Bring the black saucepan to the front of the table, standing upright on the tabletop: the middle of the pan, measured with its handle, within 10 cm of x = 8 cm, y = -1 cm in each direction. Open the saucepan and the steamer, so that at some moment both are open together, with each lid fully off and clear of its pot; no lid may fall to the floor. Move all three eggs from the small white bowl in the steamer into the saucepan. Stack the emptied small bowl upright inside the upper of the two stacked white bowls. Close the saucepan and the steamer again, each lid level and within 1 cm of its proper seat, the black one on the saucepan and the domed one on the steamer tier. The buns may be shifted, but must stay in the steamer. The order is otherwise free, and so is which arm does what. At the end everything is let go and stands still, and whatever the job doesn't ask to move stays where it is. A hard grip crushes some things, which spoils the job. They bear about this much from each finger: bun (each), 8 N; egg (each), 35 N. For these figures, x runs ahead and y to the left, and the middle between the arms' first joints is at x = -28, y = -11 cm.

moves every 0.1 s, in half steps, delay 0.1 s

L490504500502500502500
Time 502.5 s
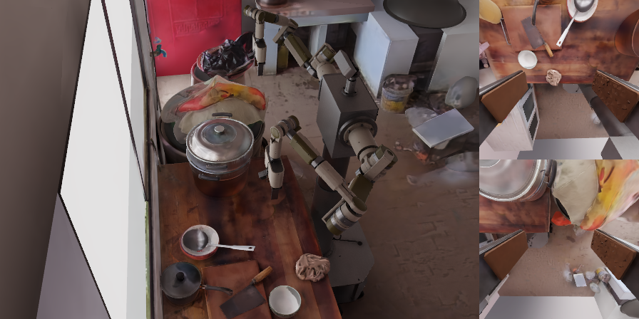C545 R521848772500600500483500599084 L528849561500600501485499599084

L457518503505496505500
L420534506509492509500
L384552504510490514500
L357572498511488518500
L336592489511486522500
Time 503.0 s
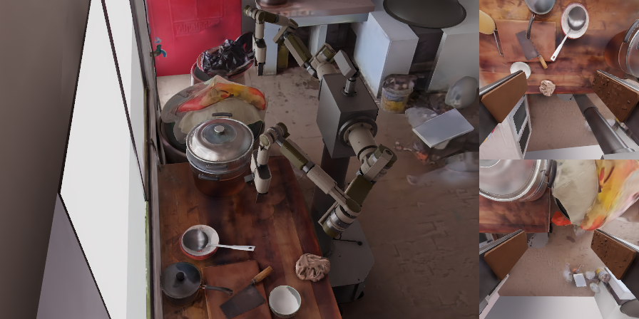C545 R521848772500600500483500599084 L509856562490599508480490597084

L324614473507486523500
L325634457502488525500
L333652444496490526500
L351666432490492525500
L374674428486496524500
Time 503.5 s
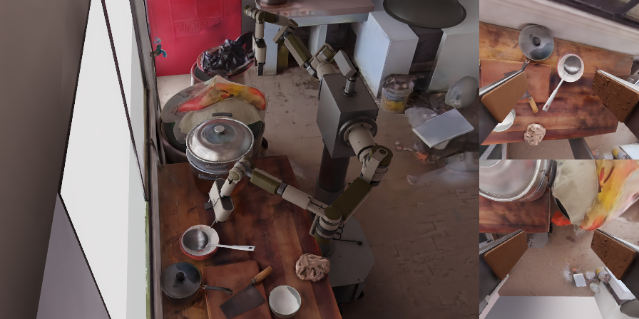C545 R521848772500600500483500599084 L462887551464593508474482595084

L400676426483500522500
L429674432479504517500
L452662442480508513500
L473646455480510511500
L489622466483510507500
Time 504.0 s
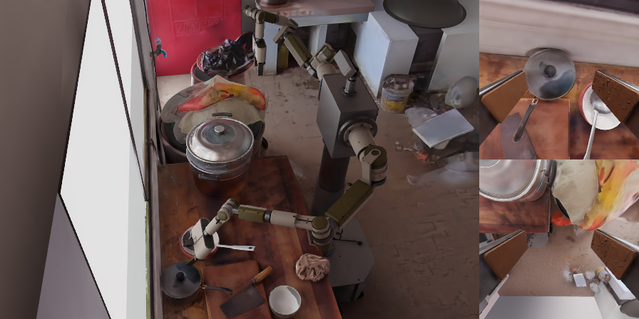C545 R521848772500600500483500599084 L439928533447584495479493598084

L499592480487508504500
L502556488493504503500
L502526498
L502510500
L502504502
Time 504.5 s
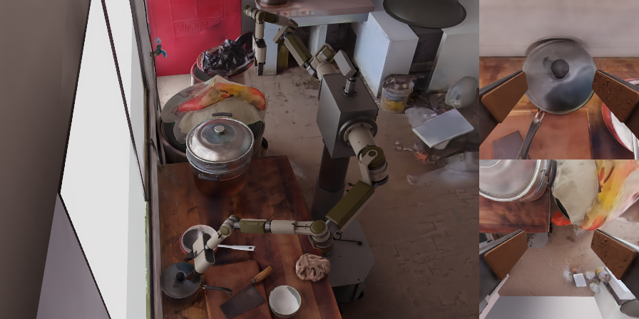C545 R521848772500600500483500599084 L438944529443582491484500599084

L502504500
hold
hold
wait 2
L492510499500500500488
L484520498500500500488
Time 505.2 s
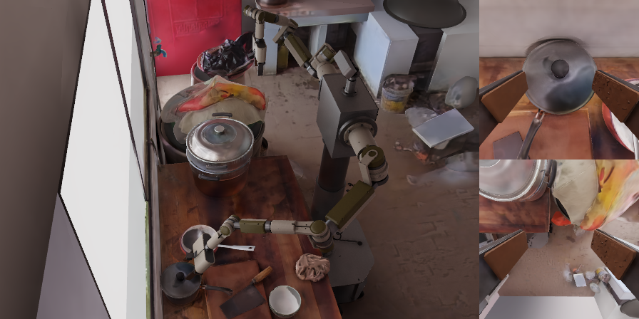C545 R521848772500600500483500599084 L438944528443582491484500599081

L486520502500500500495
L486520502500502500486
L484522500500502500487
L486520500500500498495
L486520500500500498493
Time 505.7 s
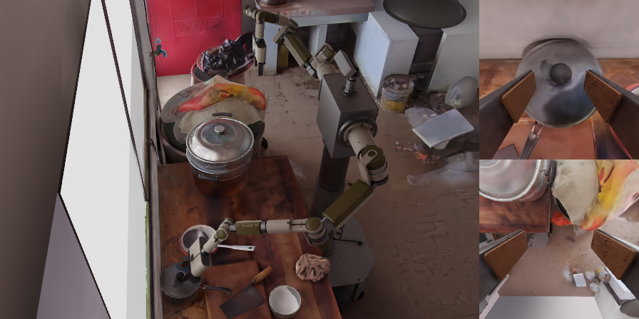C545 R521848772500600500483500599084 L434950528443582491485500599062

L486518500500500500493
L488518500
L490516500
L490516500
L492514501
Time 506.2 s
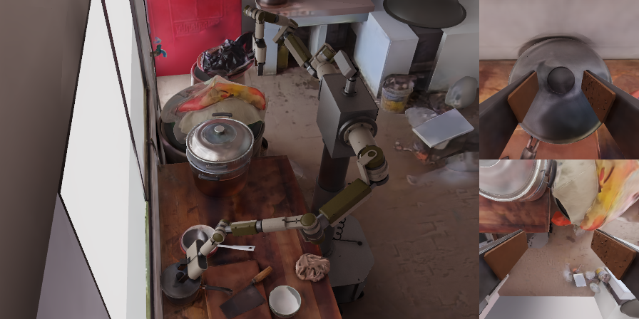C545 R521848772500600500483500599084 L430954527443582491485500599056

L491512503
L494506501
L498502502500500500460
L500500500500500500460
L502502500500500500466
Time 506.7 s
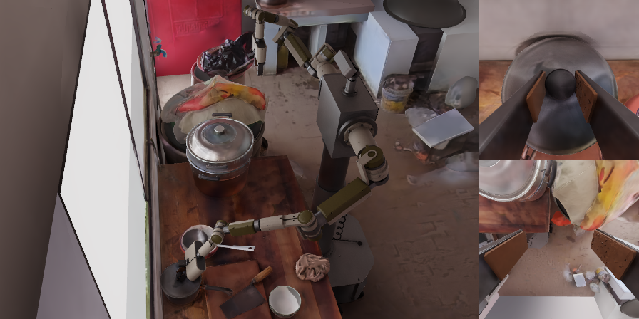C545 R521848772500600500483500599084 L429956527443582491485500599035

L500502500500500500466
L500500500500500500466
L500488500
L500476498
L500472498
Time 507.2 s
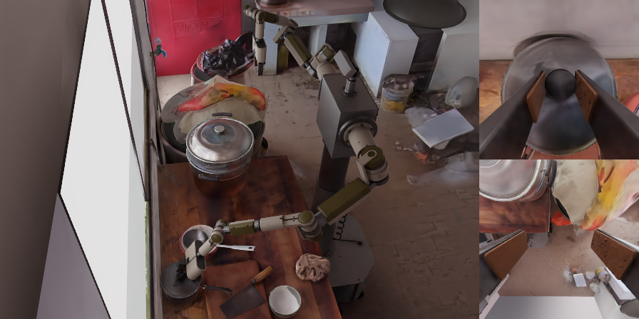C545 R521848772500600500483500599084 L429955528444582492485500599035

L500470498
L500480500
L498492498
hold
hold
